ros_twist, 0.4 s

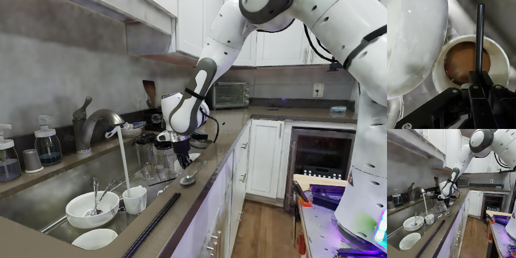R 550 -196 -106, -14 -15 -98, -74 67 0, 7. Camera 239 534 278, 35 -91 -23, -93 -36 0

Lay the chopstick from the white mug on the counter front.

twist: {linear: {x: 0.015, y: 0.026, z: 0.053}, angular: {x: 0.00, y: 0.00, z: 0.01}}
gripper: {position: 0.000}
